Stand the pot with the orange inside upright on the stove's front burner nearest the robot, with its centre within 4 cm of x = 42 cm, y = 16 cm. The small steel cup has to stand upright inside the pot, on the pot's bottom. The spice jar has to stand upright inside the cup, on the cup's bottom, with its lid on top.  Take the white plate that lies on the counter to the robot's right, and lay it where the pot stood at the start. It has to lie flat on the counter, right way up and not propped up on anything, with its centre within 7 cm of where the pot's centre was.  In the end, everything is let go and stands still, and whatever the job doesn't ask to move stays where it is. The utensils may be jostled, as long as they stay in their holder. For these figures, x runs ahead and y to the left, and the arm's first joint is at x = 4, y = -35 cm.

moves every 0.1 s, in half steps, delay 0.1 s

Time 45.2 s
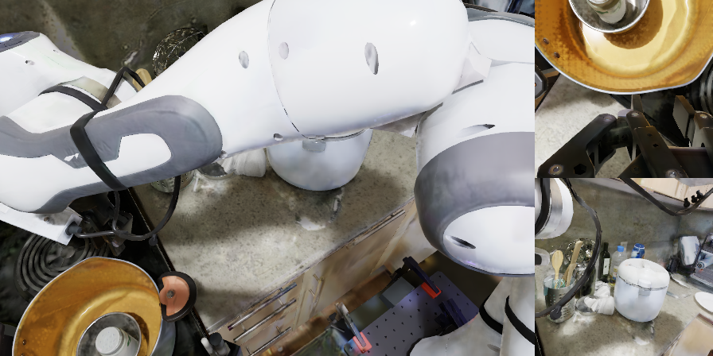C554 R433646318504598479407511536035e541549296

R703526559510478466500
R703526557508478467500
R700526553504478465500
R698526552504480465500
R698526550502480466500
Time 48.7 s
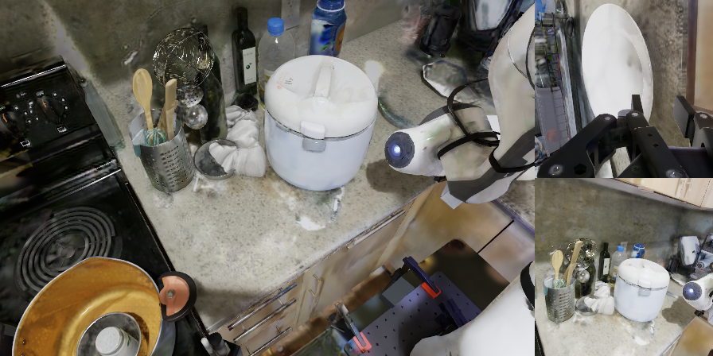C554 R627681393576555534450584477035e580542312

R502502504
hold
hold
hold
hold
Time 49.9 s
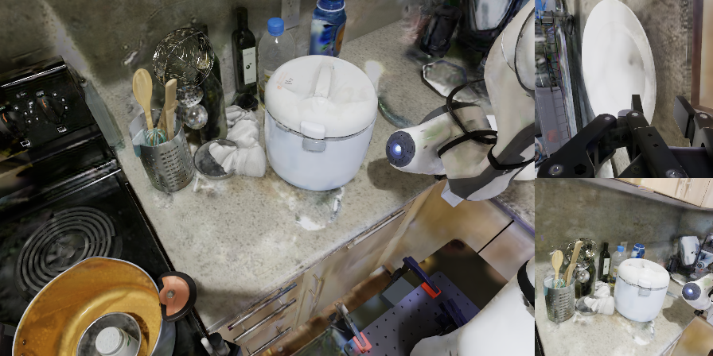C554 R630684396577554534451584477035e579545317

R555554554
R551540540
R541524525500500502500
R534512516
R521508509
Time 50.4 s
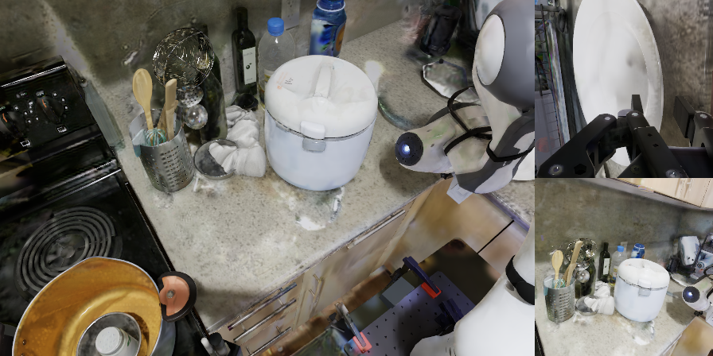C554 R639691403577554534451584477035e579552328

R509508505
R499510504500500502482
R494510503500500500482
R494510503500500500468
R497506504500500500478
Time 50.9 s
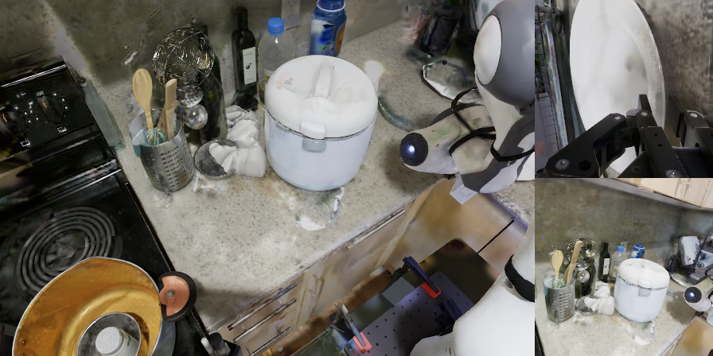C554 R640693402576555534450584477014e579553329

R497502506500500500486
R495504505500500500495
R494506501
R494506501
R494506501
R494506501
R494504501
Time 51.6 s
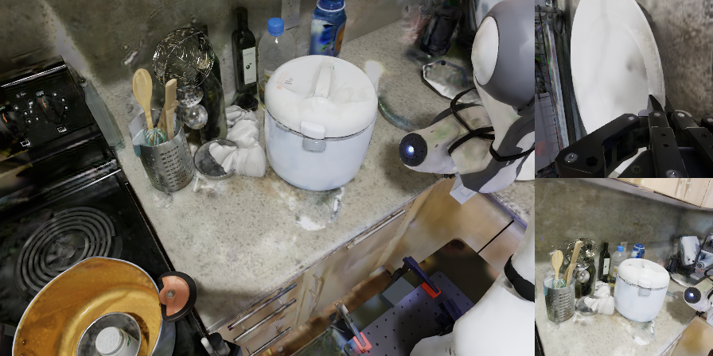C554 R641692403577554534451584478004e579553329

R494504501
R494504501
R494504501
R496504499
R498504498
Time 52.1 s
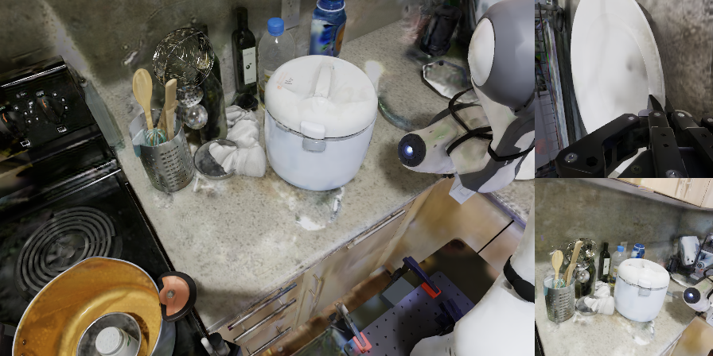C554 R640692403577554534451584477004e578554329

R498504496
R498504496
R498504496
R498504496
R498504496
R498504496
R499504496
R499504496
R499504496
R496484497501500504496
R494464499502500504496
R491440493
R492418485
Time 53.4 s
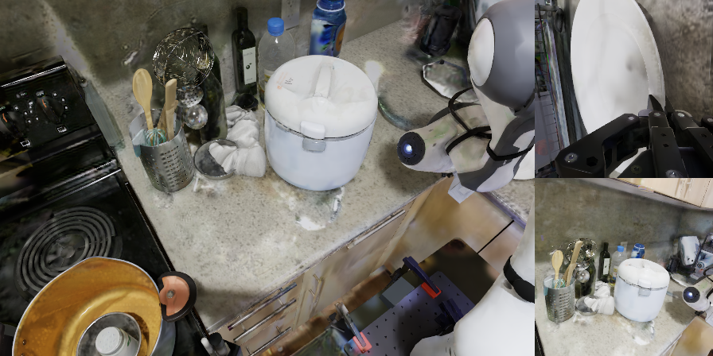C554 R639692404576555534449584479004e578552328

R472418453498500502496
R456420423496500499496
R428424396495498495496
R404428379497498490496
R389432375498496486496
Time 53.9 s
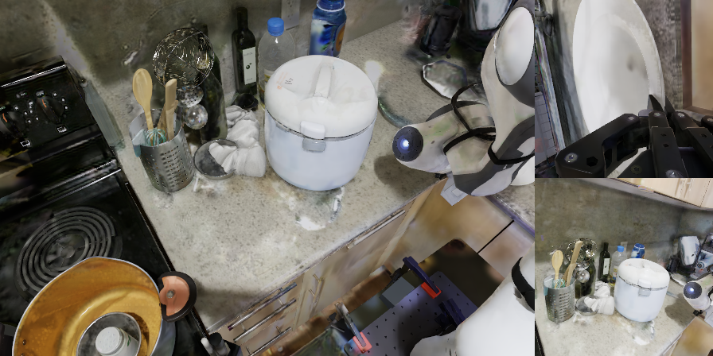C554 R626688394573561532443579478004e578546318

R384432378500494484496
R384434384502492484496
R389436389504492483496
R390438395506492483496
R391442401508490483496
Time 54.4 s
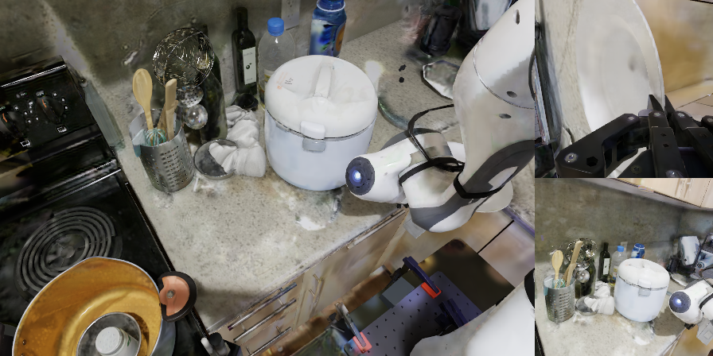C554 R598687372572561533445579473004e574540305

R389442405510488485496
R386444410510484485496
R384444410510482487496
R382444412510478487496
R380444412512474486496
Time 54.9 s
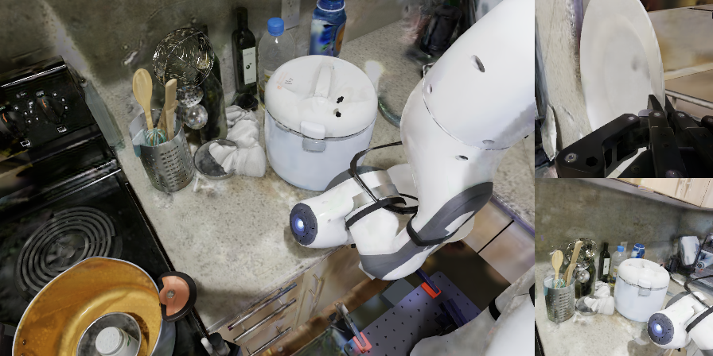C554 R568686352569561539448579469004e566538296

R378442415513468488496
R373440419513462488496
R370438426513458488496
R366434432515450488496
R365432436517444488496
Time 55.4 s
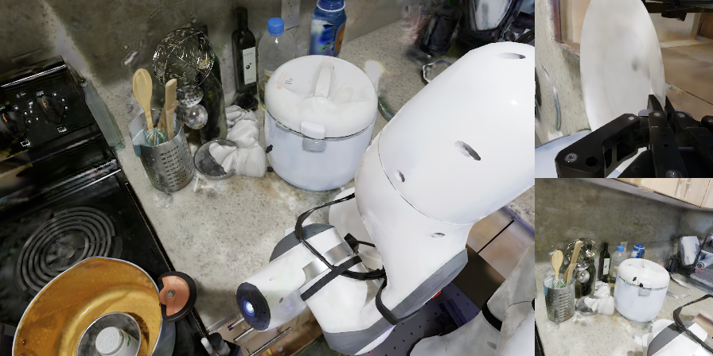C554 R539685330555563555455578457004e560538287

R361430451517436488496
R354426464519430488496
R362424505518434486496
R366422543522438485496
R404424583524434485496
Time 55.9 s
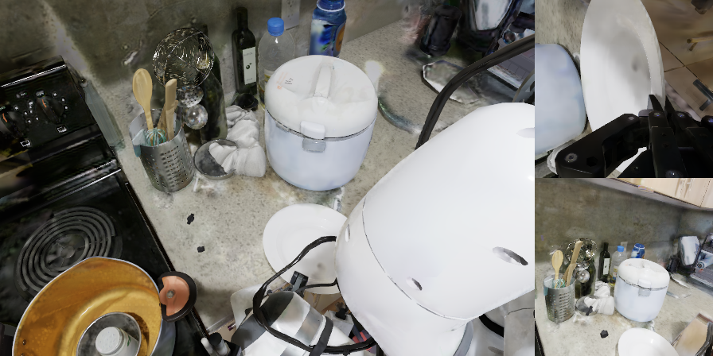C554 R510681316528563572474577442004e558538281

R435428607526428485496
R463442603523420487496
R480450595519416490496
R488462582517420492496
R489472574517426494496
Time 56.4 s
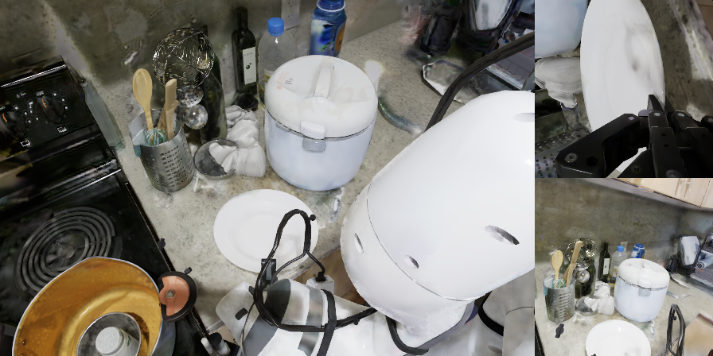C554 R498682325493562578505578438004e558538282

R492504562516446496496
R492536549516464498496
R489534544519480504496
R483528540519490506496
R479520539517494506496
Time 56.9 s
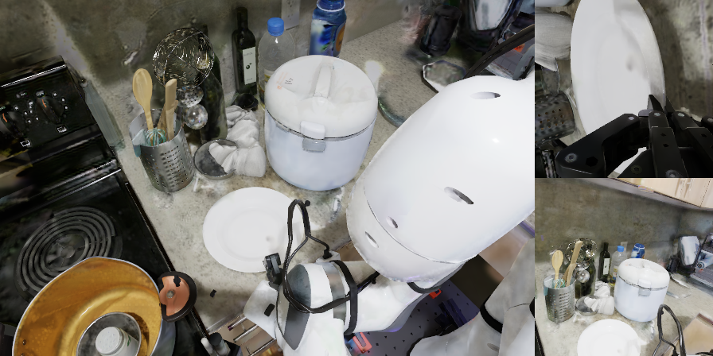C554 R498690330476561576520579443004e556540287

R478518533515494506495
R479510529513494506495
R481502529513494506495
R483498526511496505495
R487498522508496503495
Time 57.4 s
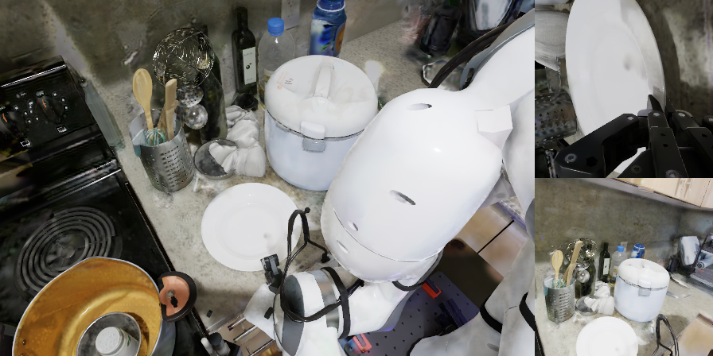C554 R497693331475557578518582445005e550543290

R487498522506496503495
R489498522506494503495
R489498522506494503495
R489498522506494503495
R489498522506494503495
R489498522506496503495
R489498522506496503495
R489498522506496503495
R489498522506496503495
R489498522506496503495
R489498522506494503495
R494494513504498501514
R499492504500500500500
R497490506500500500510
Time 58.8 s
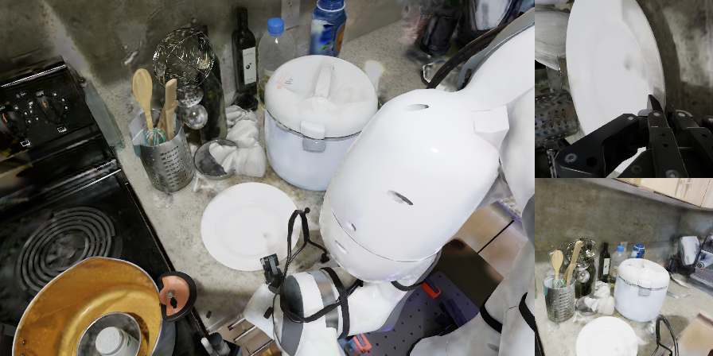C554 R497693331475559577518581444014e550543290

R496480515
R496478519506500499506
R497478521506498499509
R505458507510498501507
R517442492510498501500
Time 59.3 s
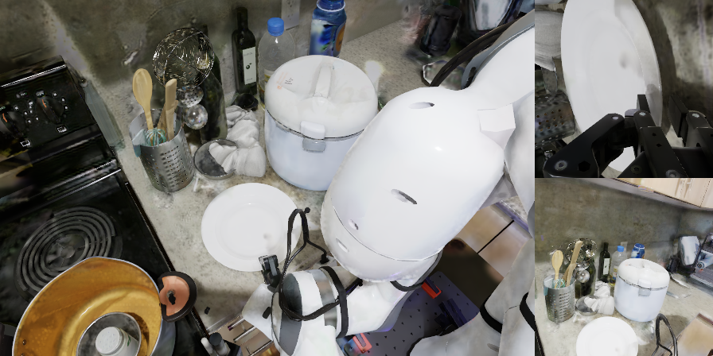C554 R496693330476560576516580442024e552542288

R519410475513498504500
R516380468517496506500
R513382478516492502500
R515398490514492496500
R518422512516494496500
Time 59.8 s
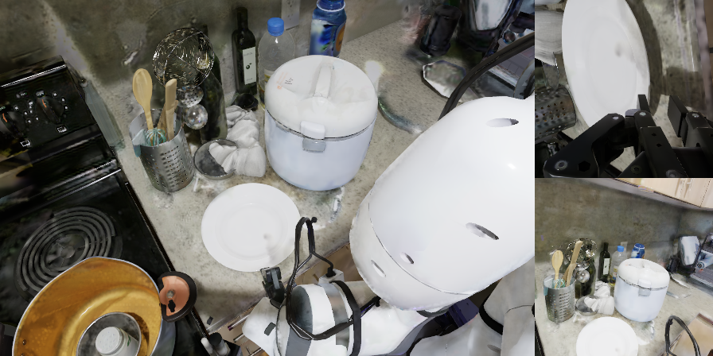C554 R497685319475562575515578440024e559538282

R517440526516496496500
R514452532516496496500
R512458533516496496500
R510458533516496498500
R508458535518496498500
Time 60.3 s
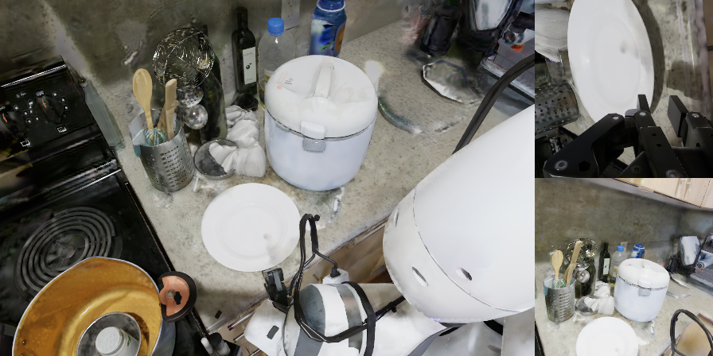C554 R498683318475562574517578440024e566536278

R508460533516498500500
R505468528512498500500
R502480518508500501500
R501490510
R499500504
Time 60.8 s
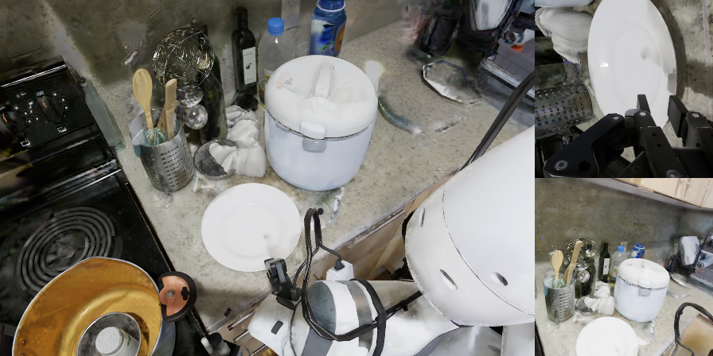C554 R499677323475557578517582446024e570535277

R498504500
R498506498
R496506499
R496506499
R496506499
R496506499
R496506499
R496506499
R496504499
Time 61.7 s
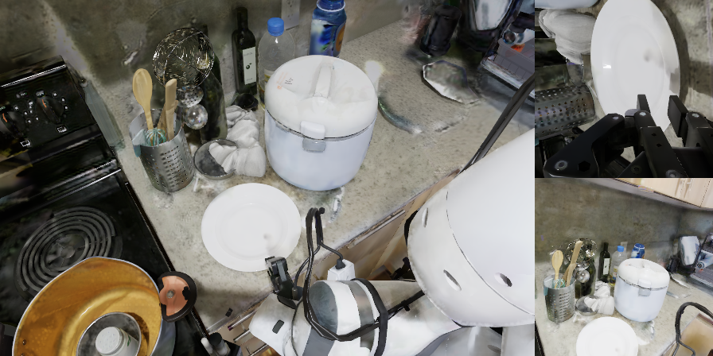C554 R500677323475557578518582446024e570535277

R494502499
R496500499
R496500501
hold
hold
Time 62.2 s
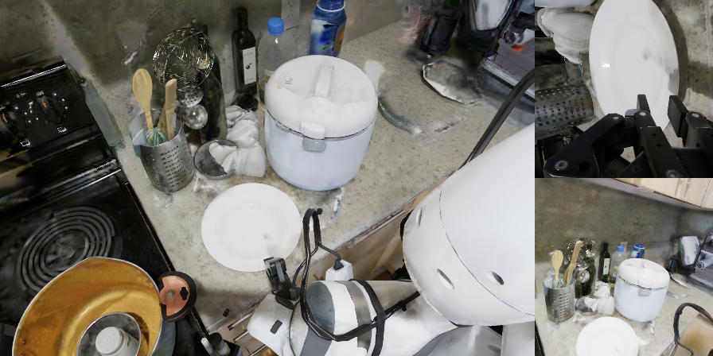C554 R499678323475557578518582446024e569535277

hold
hold
hold
hold
hold
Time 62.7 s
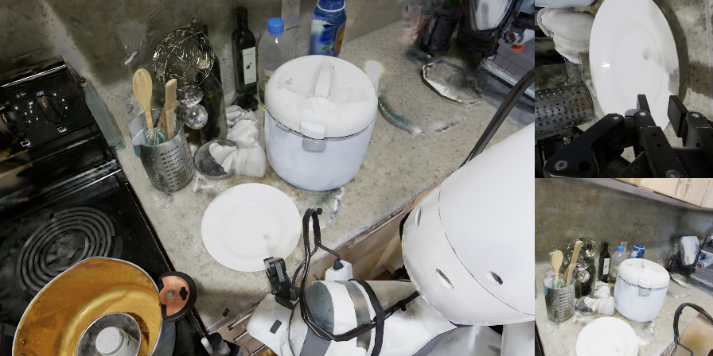C554 R499678323475557578518582446024e569535277

hold
hold
hold
hold
hold
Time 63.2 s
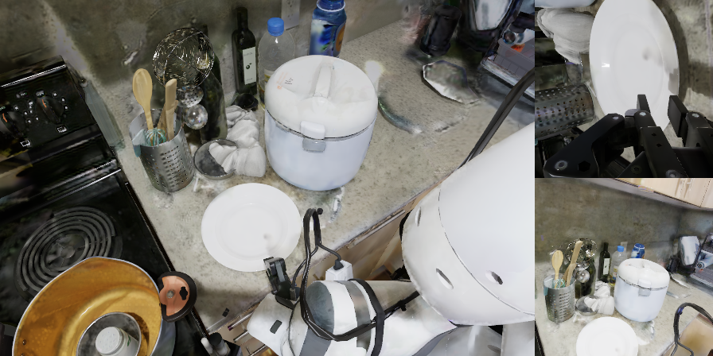C554 R499678323475557578517582446024e569535277

done
